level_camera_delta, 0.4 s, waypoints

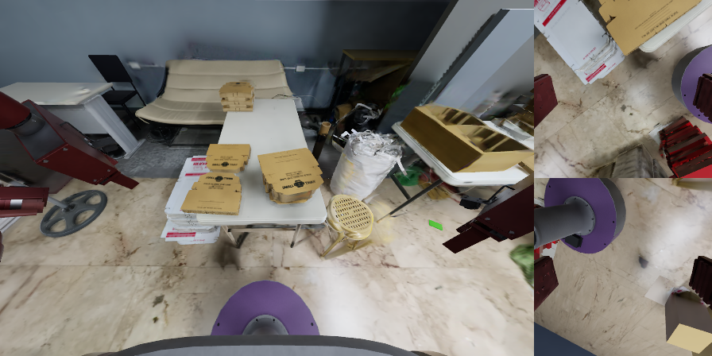R 433 337 108, -18 96 -22, 88 26 41, 92. L -373 289 252, 1 97 25, 79 15 -60, 92. Camera 637, 0 77 63, 100 -1 0

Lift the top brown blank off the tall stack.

R492558541515540526500 L500500500500500500500
